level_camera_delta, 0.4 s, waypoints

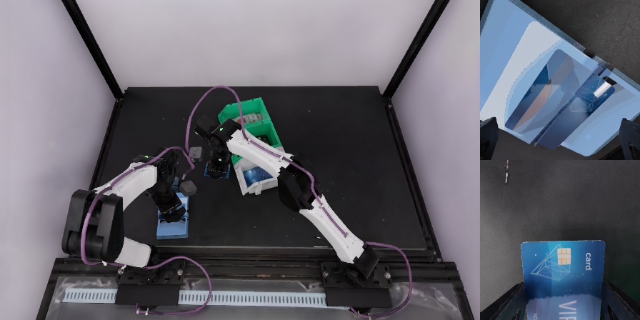R -104 914 512, -22 97 7, 9 -5 99, 53. L -249 922 368, 0 100 -8, 60 -6 -80, 86. Camera 970, -2 86 51, 100 2 0

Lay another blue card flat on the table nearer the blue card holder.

R496541493494497499499 L498494513507560498501
